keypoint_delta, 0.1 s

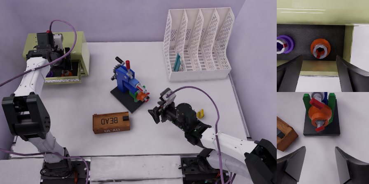R 94 835 413, -66 28 69, 73 1 69, 60. L -346 783 593, -6 79 61, 99 0 10, 66. Camera 952, 2 86 51, 100 -2 0

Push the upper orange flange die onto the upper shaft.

R500500500497500497503500503 L499522506497506492506506493
